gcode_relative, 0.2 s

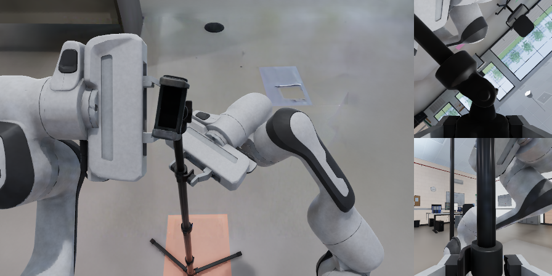R 401 78 827, -76 65 3, 65 76 -1, 37. L 383 86 1023, 0 -100 -2, 73 -1 69, 42. Camera 115 35 1288, 63 -1 -77, 0 -100 1

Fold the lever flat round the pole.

T1 G91 G1 X0.2 Y0.5 Z0.4 A0.0 B0.0 C0.0 S38.2
T2 G91 G1 X-0.3 Y-0.5 Z-0.1 A0.0 B0.0 C-0.1 S0.0
